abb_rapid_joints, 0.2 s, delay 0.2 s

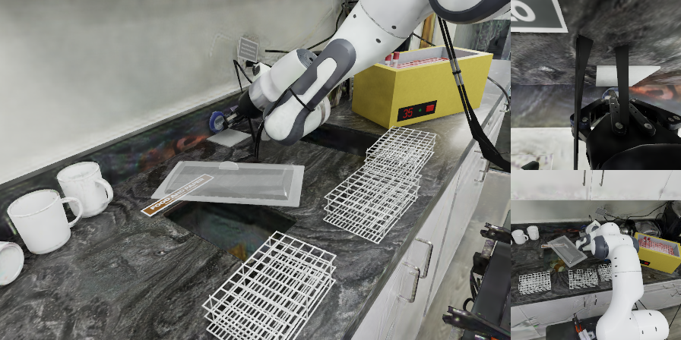R joints 3 59 5 -83 -4 195 -2, 874 105 35, 79 11 -61, -14 99 0, 0. Camera 105 671 414, 66 -57 -49, -68 -73 -7
MoveAbsJ [2.7,58.8,4.5,-83.3,-4.2,195.1,-1.6], vmax, fine, tool0;
g_MoveTo 0.0;

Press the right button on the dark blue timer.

MoveAbsJ [2.7,56.3,4.2,-89.0,-4.1,198.6,-1.5], vmax, fine, tool0;
g_MoveTo 0.2;
